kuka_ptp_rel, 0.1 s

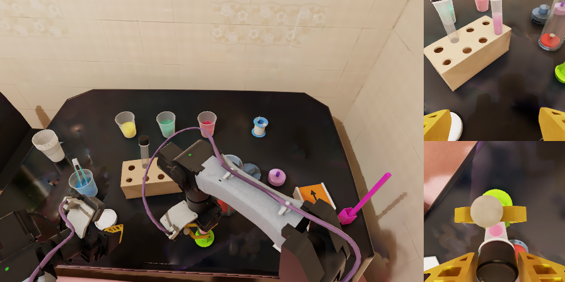R joints 50 107 97 -81 -1 -85, 220 14 141, -3 -1 -100, 71 70 -3, 30. L joints 42 35 34 -60 56 56, 189 235 173, 75 -43 -50, -50 -86 -1, 68. Camera -61 -31 788, 64 4 -77, 7 -100 0

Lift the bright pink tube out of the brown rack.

R: PTP_REL {A1 0.01, A2 0.03, A3 -0.04, A4 0.63, A5 0.01, A6 0.01}
R: GRIP(46.3)
L: GRIP(68.3)
